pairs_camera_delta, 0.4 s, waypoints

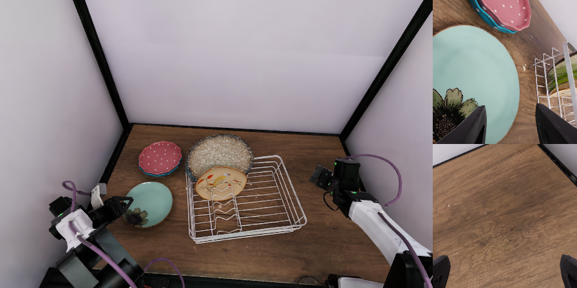R 421 127 850, 26 -11 96, 88 44 -18, 88. L -314 206 795, 45 -19 87, 69 -54 -48, 39. Camera 859, 2 -67 -74

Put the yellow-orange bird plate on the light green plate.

R: rotation rx=+0.1 ry=+0.0 rz=+0.0 | L: position x=+63 y=-39 z=-3 rotation rx=+9.7 ry=-4.0 rz=+25.1 grip=+1
